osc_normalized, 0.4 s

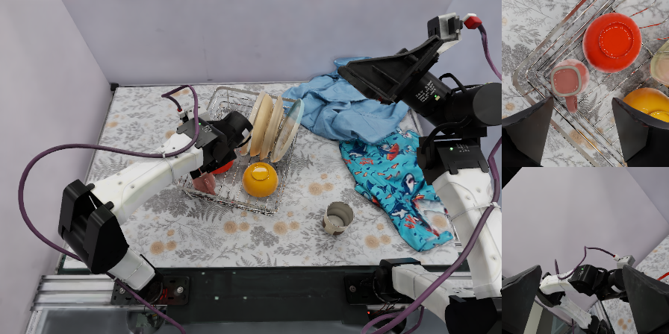R 269 -137 506, 51 78 36, 70 -13 -70, 91. L 301 154 169, 57 35 -75, 52 -86 -1, 68. Camera -128 22 849, 52 2 -86, 0 -100 -2

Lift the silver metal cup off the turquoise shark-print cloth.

[0.002, -0.002, -0.002, 0.006, 0.001, -0.006, -0.99, -0.096, -0.351, 0.016, 0.002, 0.029, -0.266, 0.23]
